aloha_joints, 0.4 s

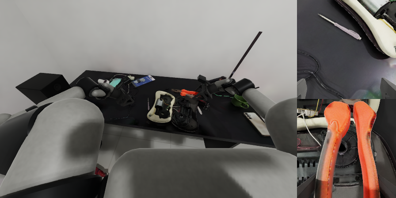R joints -8 54 -1 -109 11 25 -71, 543 -242 139, 24 65 -72, 94 -35 -1, 55. L joints -8 72 -10 -132 43 41 -32, 495 180 161, 38 -56 -73, -82 -57 2, 75. Torso joints 692. Base. Camera 64 59 591, 70 0 -71, 0 -100 0
[-0.135, 1.263, -0.175, -2.302, 0.750, 0.719, -0.552, 0.84, -0.133, 0.945, -0.016, -1.905, 0.189, 0.432, -1.241, 0.61, 0.692, 0.000, 0.000, 0.000]

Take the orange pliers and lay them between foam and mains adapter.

[-0.222, 1.193, -0.242, -2.252, 0.609, 0.683, -0.719, 0.84, -0.196, 0.883, -0.118, -1.918, 0.133, 0.441, -1.264, 0.16, 0.692, 0.000, 0.000, 0.000]
